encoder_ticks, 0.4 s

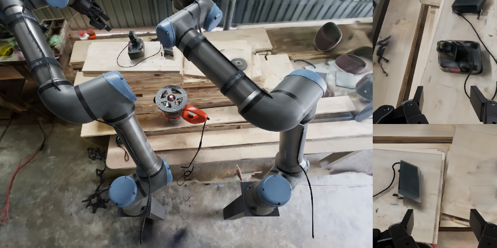R joints -46 -113 -53 -85 79 36, 648 66 534, 36 7 -93, 9 -99 -4, 71. L joints -60 -117 -40 -113 59 108, 702 406 564, 26 -45 -86, -96 -24 -16, 58. Camera -152 32 1139, 48 2 -87, 0 -100 -2
1524,762,1442,1081,2944,2463,71,1371,714,1591,766,2719,3274,58

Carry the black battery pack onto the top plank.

1493,833,1377,1082,2954,2434,71,1399,744,1589,756,2727,3274,58
